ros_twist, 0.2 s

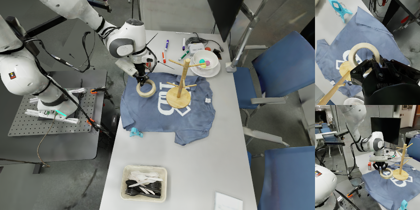R 449 91 137, -3 -19 -98, -67 74 -12, 20. Camera 521 -421 856, 3 45 -89, 100 -6 0

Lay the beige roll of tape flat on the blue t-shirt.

twist: {linear: {x: 0.004, y: -0.001, z: -0.124}, angular: {x: 0.08, y: 0.21, z: -0.08}}
gripper: {position: 0.000}
